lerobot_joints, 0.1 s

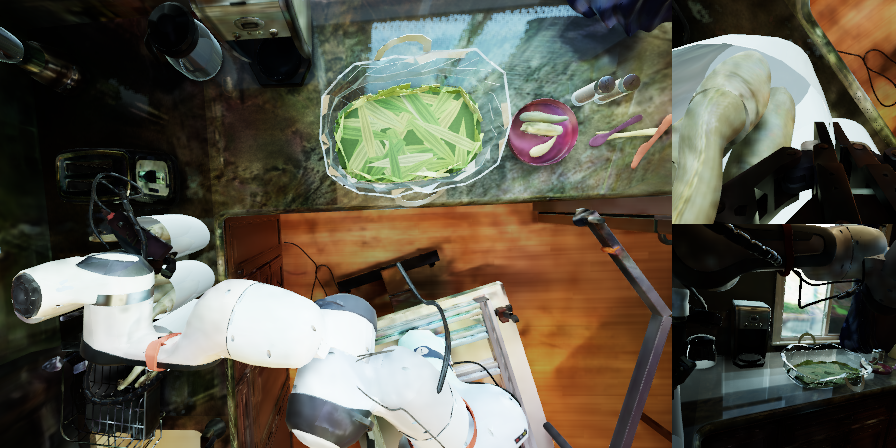R joints 18 62 55 -61 -49 104 -61, 523 568 354, 1 2 -100, -80 -59 -3, 5. Camera 490 51 1066, -4 9 -100, -31 -95 -7
{"j1.pos": 18.0, "j2.pos": 61.6, "j3.pos": 55.3, "j4.pos": -61.2, "j5.pos": -48.7, "j6.pos": 103.6, "j7.pos": -60.7, "grip.pos": 6}

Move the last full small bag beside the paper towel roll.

{"j1.pos": 17.6, "j2.pos": 61.0, "j3.pos": 55.3, "j4.pos": -62.2, "j5.pos": -48.5, "j6.pos": 103.7, "j7.pos": -60.5, "grip.pos": 0}
